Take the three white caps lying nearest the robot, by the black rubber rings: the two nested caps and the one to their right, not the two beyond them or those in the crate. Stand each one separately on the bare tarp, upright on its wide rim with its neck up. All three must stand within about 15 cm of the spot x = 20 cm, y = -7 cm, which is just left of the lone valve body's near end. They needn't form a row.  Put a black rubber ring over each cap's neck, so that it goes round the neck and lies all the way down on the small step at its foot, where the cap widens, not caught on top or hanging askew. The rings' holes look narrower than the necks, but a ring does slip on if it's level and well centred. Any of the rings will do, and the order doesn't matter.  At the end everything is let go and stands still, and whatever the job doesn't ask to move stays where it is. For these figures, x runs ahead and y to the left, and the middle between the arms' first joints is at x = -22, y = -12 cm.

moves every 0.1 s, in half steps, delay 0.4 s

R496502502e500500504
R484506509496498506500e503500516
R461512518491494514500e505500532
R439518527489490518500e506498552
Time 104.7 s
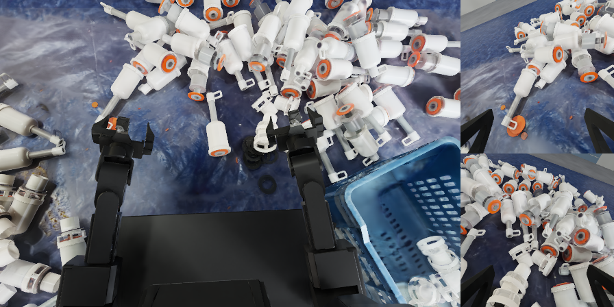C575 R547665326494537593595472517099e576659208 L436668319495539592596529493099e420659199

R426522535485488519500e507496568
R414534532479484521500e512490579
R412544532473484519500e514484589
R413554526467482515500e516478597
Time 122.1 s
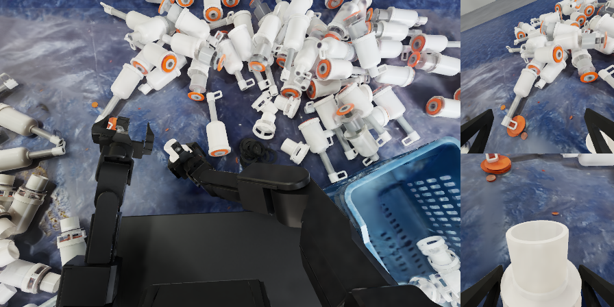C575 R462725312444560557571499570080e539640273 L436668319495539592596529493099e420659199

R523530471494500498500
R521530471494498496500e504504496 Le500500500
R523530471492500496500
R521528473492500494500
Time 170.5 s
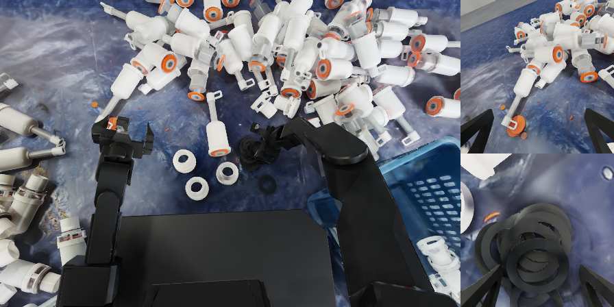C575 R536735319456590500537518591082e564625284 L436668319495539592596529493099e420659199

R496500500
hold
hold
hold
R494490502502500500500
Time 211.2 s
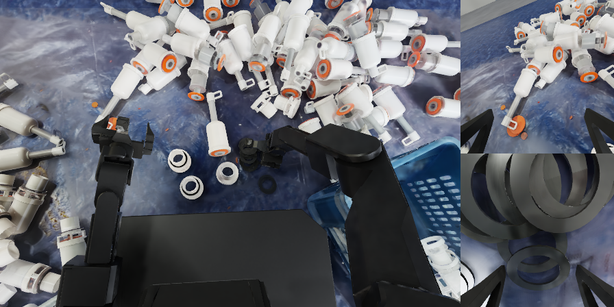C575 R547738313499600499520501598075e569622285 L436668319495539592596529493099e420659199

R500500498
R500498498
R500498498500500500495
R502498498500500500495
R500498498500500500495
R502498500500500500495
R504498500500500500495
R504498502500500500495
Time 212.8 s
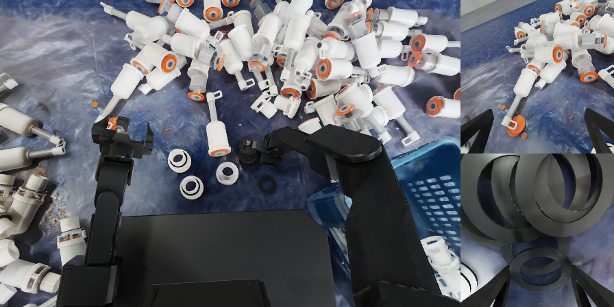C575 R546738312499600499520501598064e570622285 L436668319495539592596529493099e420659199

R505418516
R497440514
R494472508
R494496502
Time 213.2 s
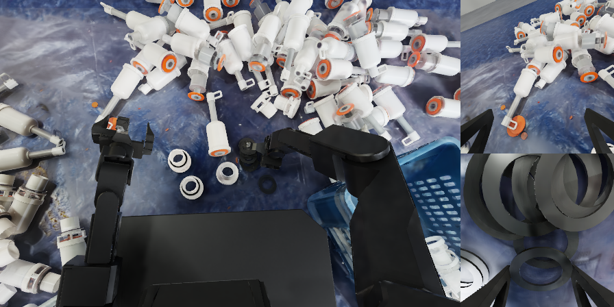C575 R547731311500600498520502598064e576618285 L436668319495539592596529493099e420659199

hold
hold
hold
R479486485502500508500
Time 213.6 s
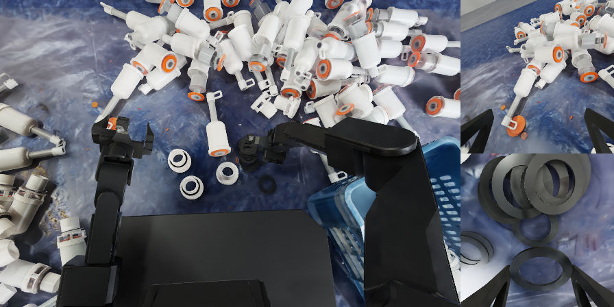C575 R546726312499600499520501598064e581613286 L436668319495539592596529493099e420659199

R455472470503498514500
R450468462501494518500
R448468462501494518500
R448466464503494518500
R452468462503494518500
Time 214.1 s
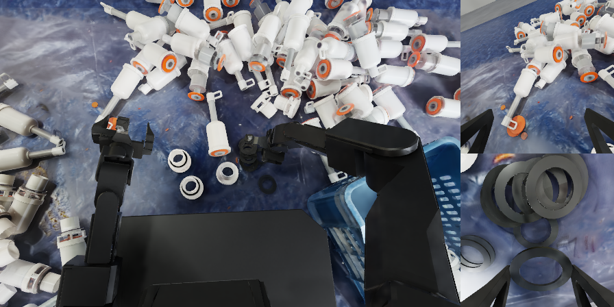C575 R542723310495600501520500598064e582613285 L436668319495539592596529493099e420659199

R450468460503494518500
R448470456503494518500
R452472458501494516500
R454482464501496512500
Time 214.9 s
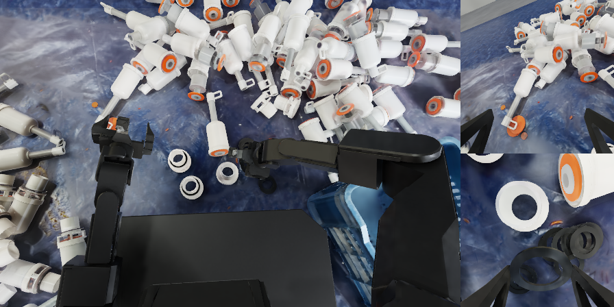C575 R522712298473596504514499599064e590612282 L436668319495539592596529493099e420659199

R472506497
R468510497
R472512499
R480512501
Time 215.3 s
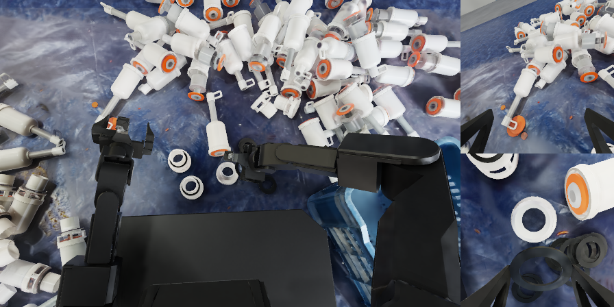C575 R519711295469595504514500599064e589613281 L436668319495539592596529493099e420659199

R480510503502500502500
R478510503
R484510501
R488506501
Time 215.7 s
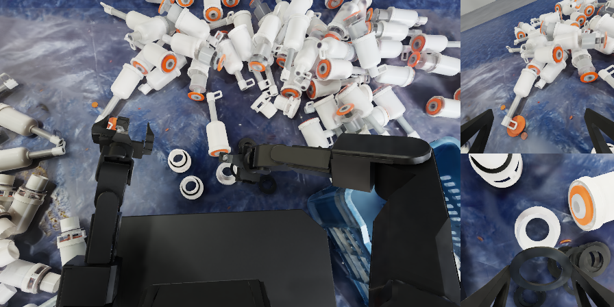C575 R515712295469595504513500599064e587615282 L436668319495539592596529493099e420659199

R492504502
R492504502
R492504502
R492504502
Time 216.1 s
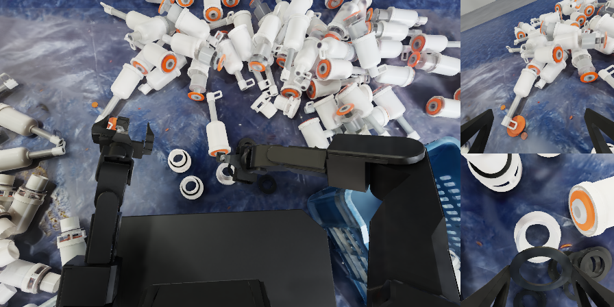C575 R513713295468595504513500599064e585616282 L436668319495539592596529493099e420659199

R494502500
hold
hold
hold
R494504500500498500500
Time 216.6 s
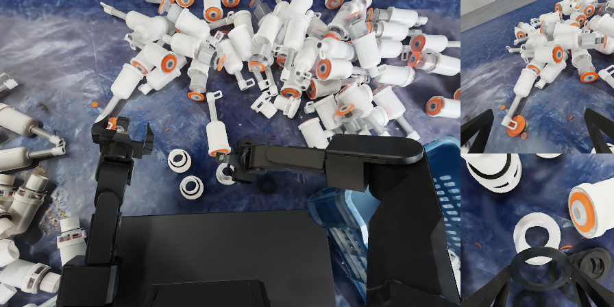C575 R512714295468595504513500599064e585616282 L436668319495539592596529493099e420659199

R490508498
R486510495498498498500
R488510495
R488508497
R492506498
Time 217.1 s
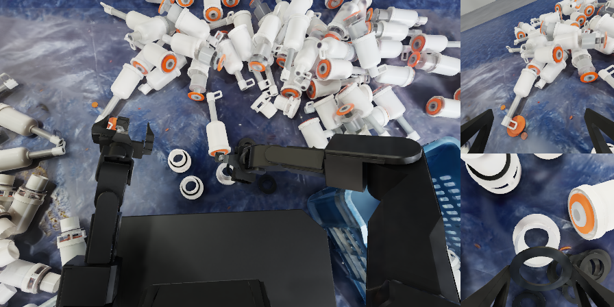C575 R511714295468594505513500599064e583617283 L436668319495539592596529493099e420659199

R492506498
R490504498
R490504500
R490504498
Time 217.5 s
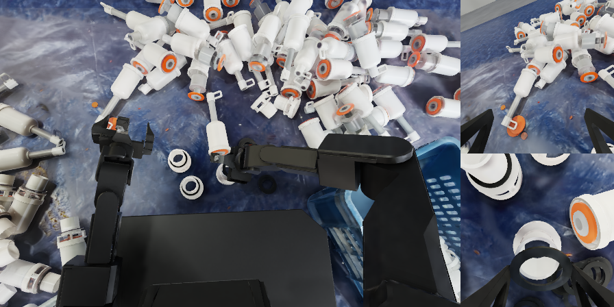C575 R508715295468595504512500599064e581618283 L436668319495539592596529493099e420659199

R490504500498500496500
R492502498
R490500500498500494500
R494502500497500488500
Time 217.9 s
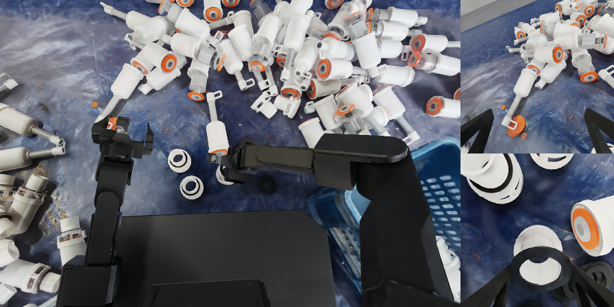C575 R506716295469595504511500599064e578619284 L436668319495539592596529493099e420659199

R490502502497500486500
R488500503499500486500
R492500506499500486500
R496500508499500486500
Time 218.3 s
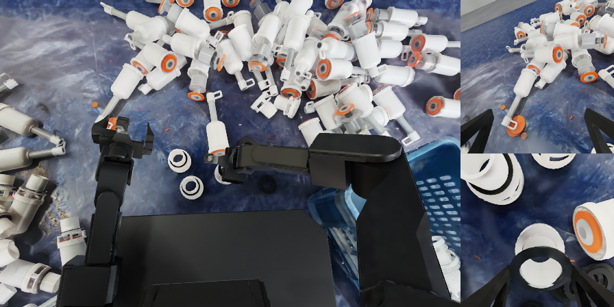C575 R505717295475597502512501599064e575620284 L436668319495539592596529493099e420659199

R496500510501498488500
R496502510500498492500
R496506508
R498508508
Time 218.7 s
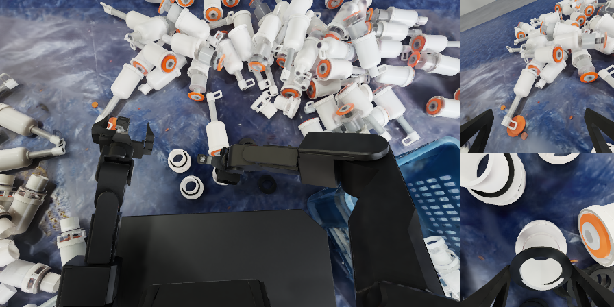C575 R503718294483599500512502599064e571620285 L436668319495539592596529493099e420659199

R502512506
R504516502500500496500
R506516502500500494500
R504516496498500492500
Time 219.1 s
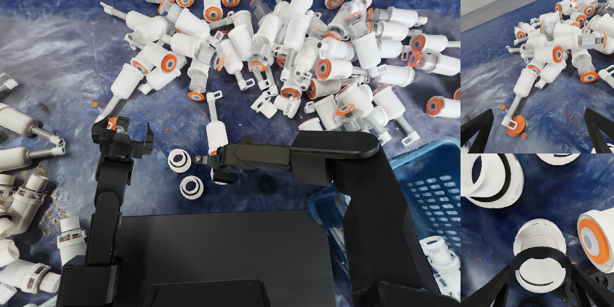C575 R501719295486599501512501599064e567621286 L436668319495539592596529493099e420659199

R504520494498500490500
R504518492496498492500
R506518494496498492500
R510520496498500490500
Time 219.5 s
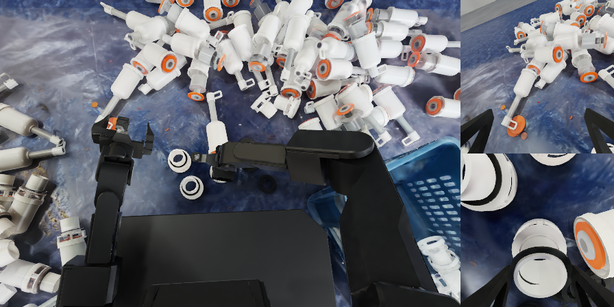C575 R500720297488599502513500599064e564621286 L436668319495539592596529493099e420659199

R508518494498500492500
R506520490496500492500
R508518494498500490500
R508518496498500492500
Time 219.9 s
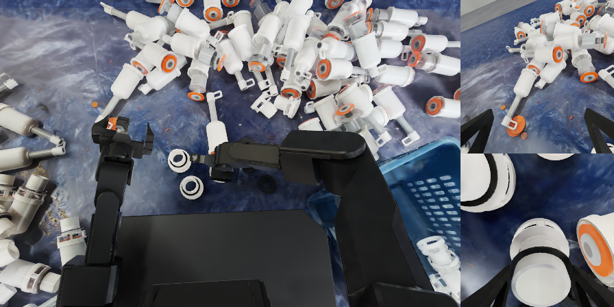C575 R500723297493600501512500599064e561623286 L436668319495539592596529493099e420659199

R506516494498498494500
R508518496498498492500
R506512494498498494500
R504506494
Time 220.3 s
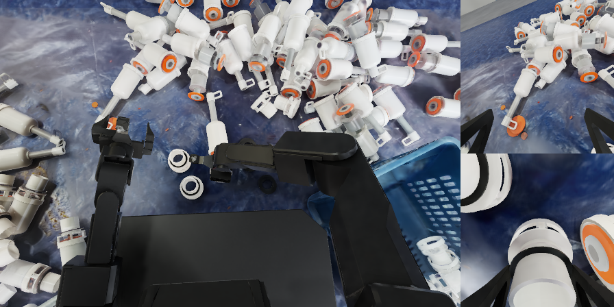C575 R500726297497600500513500599064e558624286 L436668319495539592596529493099e420659199

R508504494
R508504494
R508504494
R506502496
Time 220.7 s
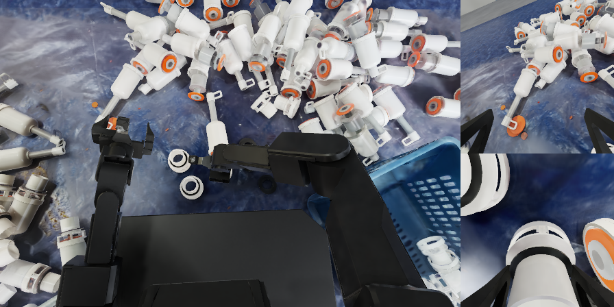C575 R500728297499600500512500599064e555625286 L436668319495539592596529493099e420659199

R504502498
R504502500
hold
hold
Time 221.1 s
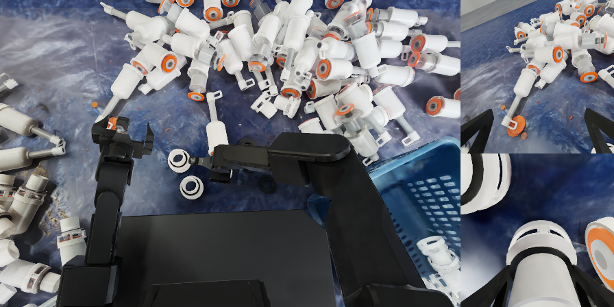C575 R501728296500600500512500599064e555625286 L436668319495539592596529493099e420659199

hold
R502500500500502500521
R502500500500502500521
R502500500500500500514
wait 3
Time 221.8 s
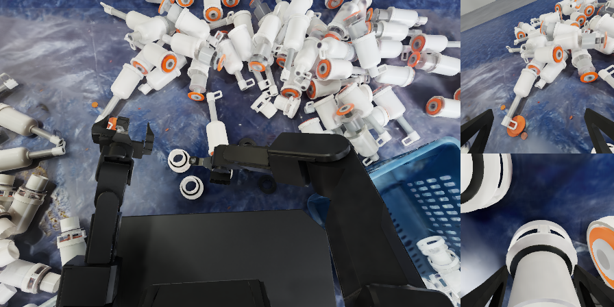C575 R501728296500600499512501599082e555625286 L436668319495539592596529493099e420659199

hold
R500488500
R498478500
R496448500
R502426506
R507406522
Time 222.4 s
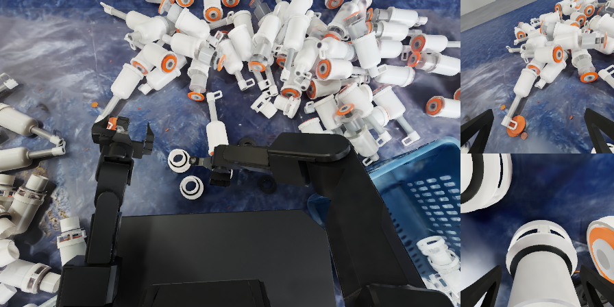C575 R501728295501600499512501599084e557624286 L436668319495539592596529493099e420659199

R509400528
R528406537
R548412548
R565414561
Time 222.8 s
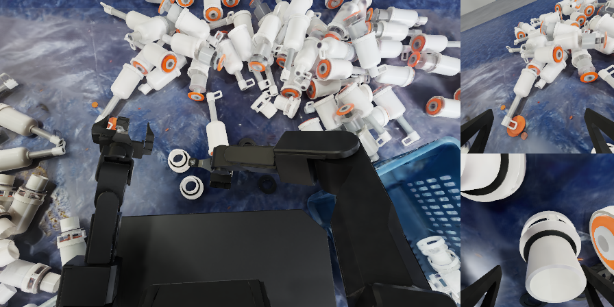C575 R502718294502600498512502599084e562620288 L436668319495539592596529493099e420659199

R565414565
R536442544
R511472523
R494490502
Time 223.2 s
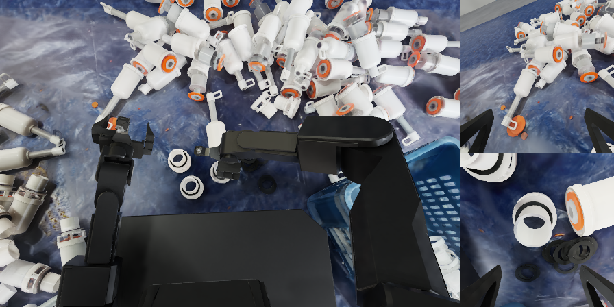C575 R511703301501600498511502599084e572610291 L436668319495539592596529493099e420659199

R494492498
R494494500
R496494500
R498494502
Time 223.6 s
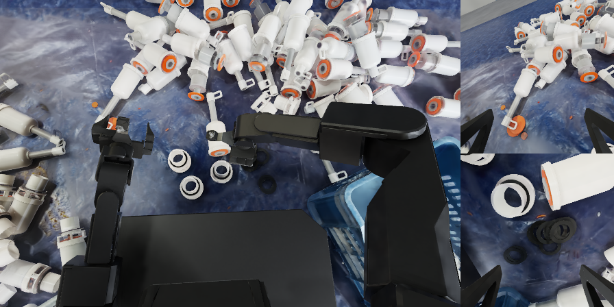C575 R516697307501600499512500599084e578604292 L436668319495539592596529493099e420659199

R498494502
R500496504
R502498504
hold
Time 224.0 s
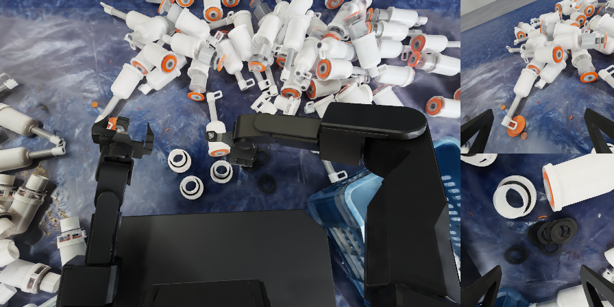C575 R515696306500600499512501599084e578603292 L436668319495539592596529493099e420659199

hold
hold
hold
hold
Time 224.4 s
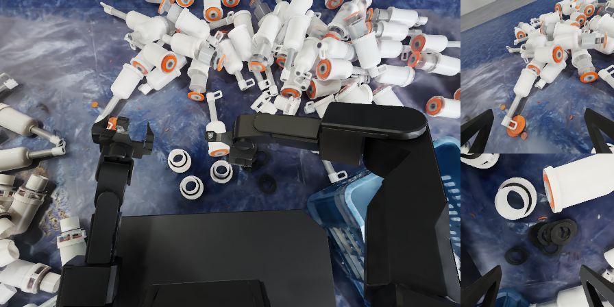C575 R515696306500600499512501599084e578603292 L436668319495539592596529493099e420659199

hold
hold
hold
hold
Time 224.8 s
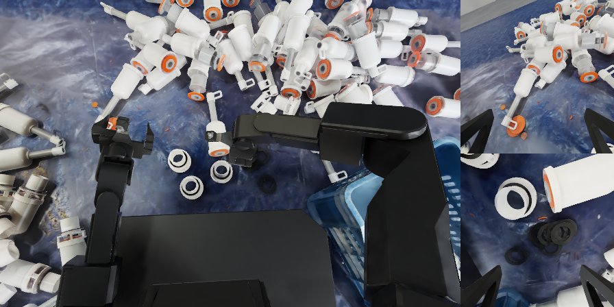C575 R515696306500600499512501599084e578603292 L436668319495539592596529493099e420659199

hold
hold
hold
hold
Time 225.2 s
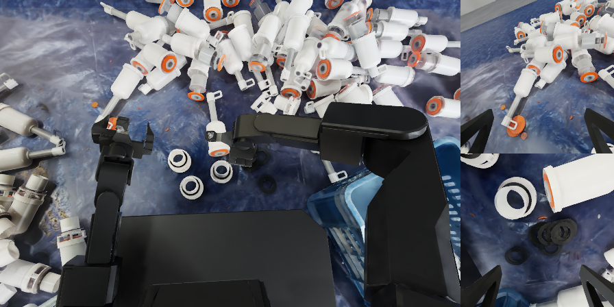C575 R515696306500600499512501599084e578603292 L436668319495539592596529493099e420659199

done
